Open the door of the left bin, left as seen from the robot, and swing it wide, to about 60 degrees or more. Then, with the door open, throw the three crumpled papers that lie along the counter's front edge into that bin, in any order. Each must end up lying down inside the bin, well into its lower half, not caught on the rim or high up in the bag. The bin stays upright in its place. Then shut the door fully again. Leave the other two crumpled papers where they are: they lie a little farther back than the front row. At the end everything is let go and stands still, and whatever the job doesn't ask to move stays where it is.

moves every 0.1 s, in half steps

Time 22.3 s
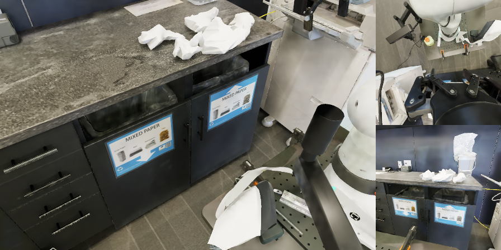C546 R579577401522597492410517461088e624515305

R480514513500496503460
R459528527501492504460
R426554550501484510460
R398574564498478513463
R380588573497472514472
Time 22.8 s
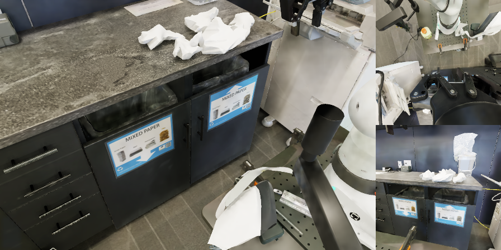C546 R569583409517598497412514455054e622511311

R372594580497470514482
R368594581495470515491
R368594581495470515500
R369592583497472517500
R368592584497472517500
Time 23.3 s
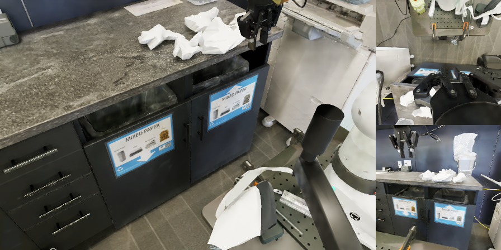C546 R546602424508600501421507439039e611502332

R374600582501474518500
R378612577503474521500
R391628568508478523500
R402638559512480525500
R418650546517484528500
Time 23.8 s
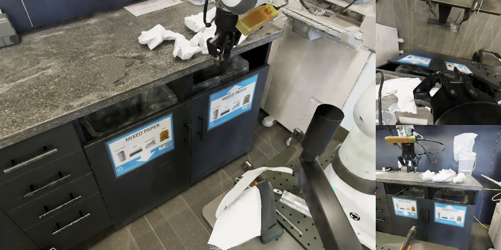C546 R525624437493599509430502429039e595500354

R432660533520486530500
R447668525522492529500
R457670521523494528500
R461672523523502522500
R465674527520508519500
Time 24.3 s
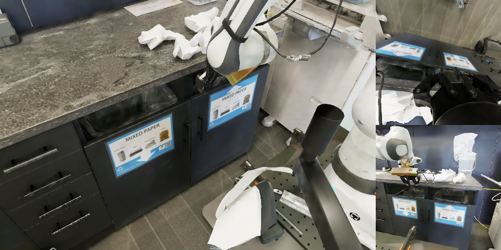C546 R515654441474594523432500426039e577509377

R469678534518516516500
R467678541515524513500
R467664544511528512500e398662619
R466648543508530509500
R469612537507526507500
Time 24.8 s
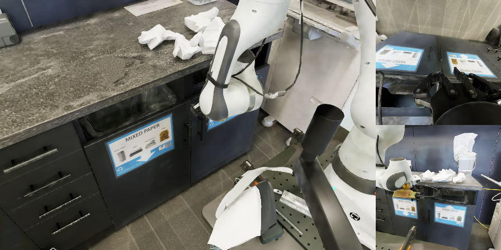C546 R511683444472590533424500435039e561532400

R473580533505520506500
R481542526504514504500
R489518524504510502500
R495502521504508502500
R498496515503506500500
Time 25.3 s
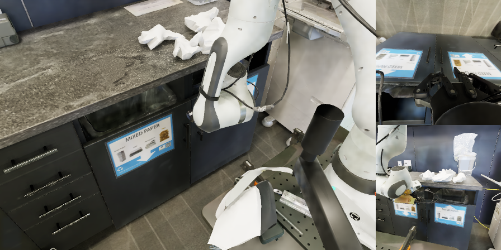C546 R509691447472589536421499439039e555543404

R500496511503506500500
R500498508
R500498506
hold
hold
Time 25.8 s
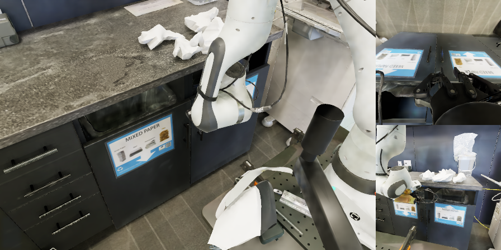C546 R508691448473588538419500441039e554543403

hold
hold
hold
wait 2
R494522508497506500500
R488544517494514497500
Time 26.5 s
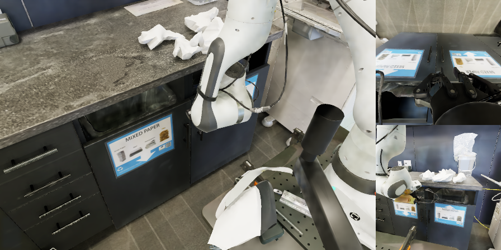C546 R509692449473588538418500443039e553544403

R476582533490524495500
R464614544489532494500
R458628549489530494500
R457632551490526495500
R463622548493518498500
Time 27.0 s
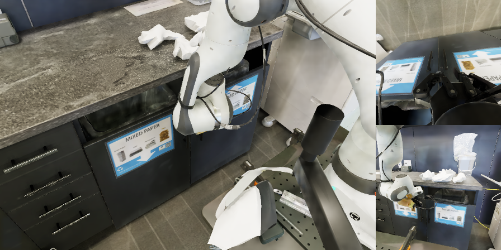C546 R504709455484592537409500458039e543557400

R471612546496512498500
R482590539497508500500
R486570532
R491546519
R493526510
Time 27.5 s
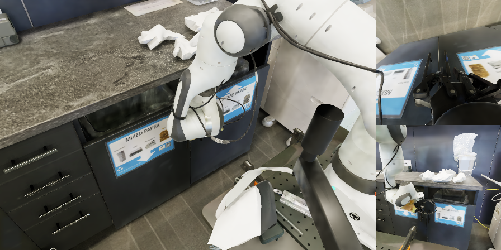C546 R502722461485592537407500462039e538571400

R496514504
R497510500
R499508499496500498460
R500508497496500498460
R503508497497500500463
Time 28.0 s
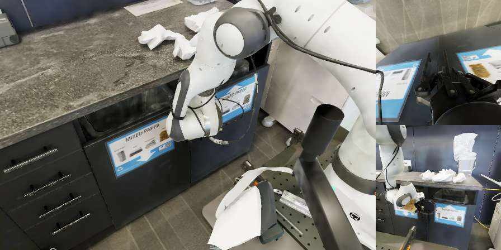C546 R501723461485592537407500463023e538572399

R501506499497500500472
R501504499499500499481
R497504497497500500488
R497504497497500500487
R497504497499498501487
R497504497
R497504497
R497504497
R497504497
R509504475499506501490
R520504454499512501490
R534504428499520501490
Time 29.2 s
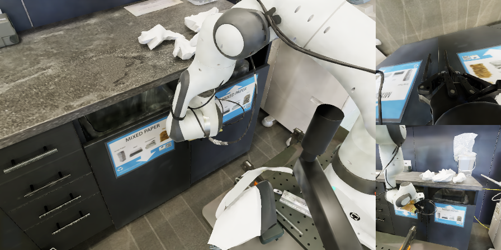C546 R502723460486592537406500465013e537572399

R545504404497526500490
R548504387496528498490e474482464
R549504376496528498490
R546504373496528498490
R542502371494526500490
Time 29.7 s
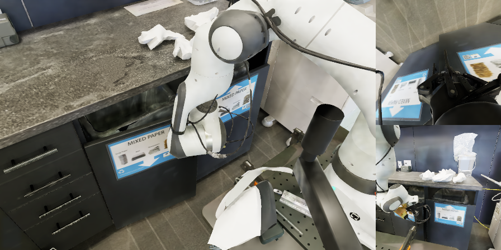C546 R509723446493591541401500483013e534571393

R532502391493520498490
R523502410493516498490
R515502437493508498490
R509502456493504498490
R505502468493500501490
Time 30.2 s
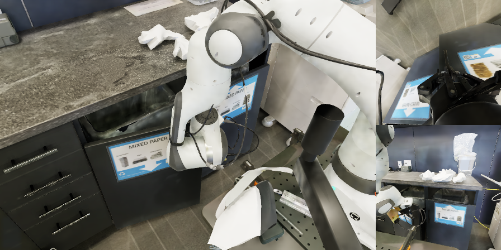C546 R512723436497591541400500492013e531571389

R504502472493498501490
R505502473493498501490
R504502475493498501490
R504502475493498501490e504490504
R504502475493498501490
R504502475493498501522
R504502475494498500522
R504502475494498500522
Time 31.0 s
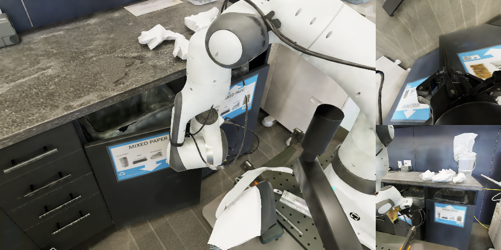C546 R512724434497592540400500492025e531571389

R504498480496498501514
R502496487497498500506
R503492494
R501490501
R498490504
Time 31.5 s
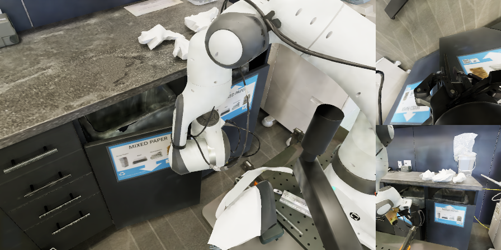C546 R513724432497592538400500492035e531570388

R498490504
R500492503
R501496501
hold
R501472499500496500500
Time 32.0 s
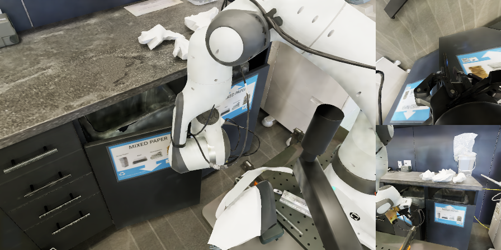C546 R513723432497592539400500492035e531569388

R502442493503494500500
R497390491506488500500
R495346488507484502500
R488316487513478502500
R485298487514474501500
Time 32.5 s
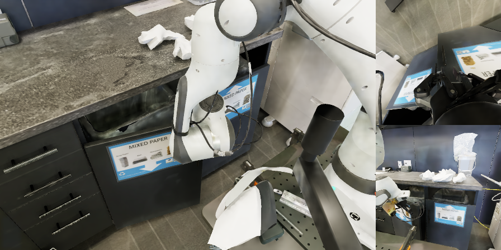C546 R511703432493590543401499485035e534553386

R486308485514474501500
R489322485514476501500
R467376520513474499465
R441426554513472499465e518460475
R420472582511470498466
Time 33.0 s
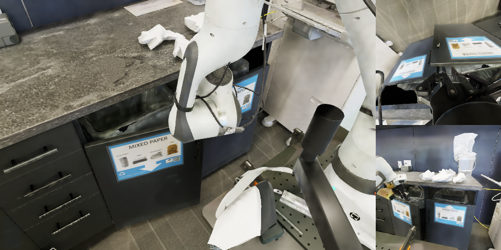C546 R504677434483586547405498470019e542532378

R406500598511468498476
R412540587510474499486
R421572571510478499495
R442608549507486499500
R459630535506492497500
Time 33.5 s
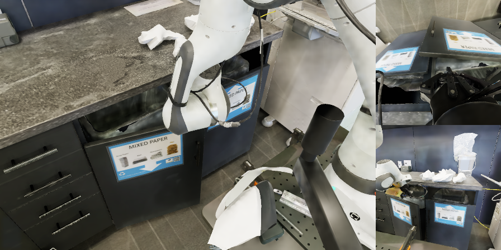C546 R493680444477585547409499458000e541537382

R466616528507496499500
R468594524507498502500
R468560521508498503500
R472536517507500505500
R479520501504498504500
